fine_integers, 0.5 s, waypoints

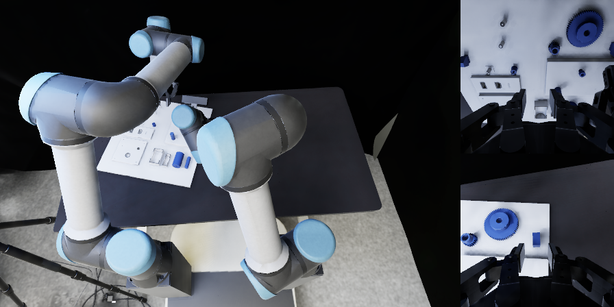R 534 71 65, 55 -12 -83, -21 -98 0, 31. L 587 213 134, -41 11 -90, -26 -97 0, 32. Camera -166 -8 1007, 49 -3 -87, -6 -100 0
53354,7070,6550,29292,-3071,8992,3149,58703,21268,13440,-29835,3874,6725,3156

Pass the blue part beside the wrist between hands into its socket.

54248,6869,3643,29419,-2833,8939,2645,58703,21270,13440,-29840,3887,6709,3174
